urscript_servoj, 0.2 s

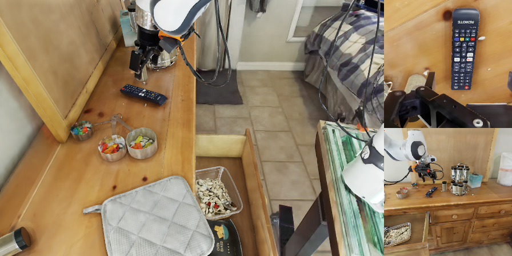R joints -16 25 6 -104 -6 144 6, 701 -138 114, 25 -6 -97, 21 98 0, 88. Camera 382 513 536, 18 -70 -69, -97 -25 0
servoj([-0.2820, 0.4372, 0.0966, -1.8160, -0.1051, 2.5123, 0.1022])
rq_move(0)

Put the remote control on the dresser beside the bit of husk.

servoj([-0.2887, 0.4251, 0.1035, -1.8217, -0.0994, 2.4979, 0.0968])
rq_move(1)
